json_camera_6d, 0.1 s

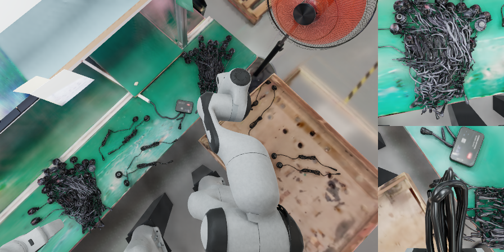R 159 -119 873, -3 15 99, -18 -97 14, 24. L -564 431 732, 0 11 99, 81 -59 7, 78. Camera 1246, 0 -16 -99
{"right": {"position": [0.159, -0.119, 0.873], "rotation": [-0.983, 0.175, -0.058, -0.181, -0.973, 0.141], "gripper": 0.024}, "left": {"position": [-0.564, 0.431, 0.732], "rotation": [-0.593, -0.800, 0.089, 0.805, -0.589, 0.068], "gripper": 0.078}}

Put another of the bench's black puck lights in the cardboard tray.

{"right": {"position": [0.209, -0.118, 0.894], "rotation": [-0.985, 0.172, -0.024, -0.173, -0.973, 0.154], "gripper": 0.014}, "left": {"position": [-0.564, 0.431, 0.732], "rotation": [-0.593, -0.801, 0.087, 0.805, -0.589, 0.068], "gripper": 0.078}}
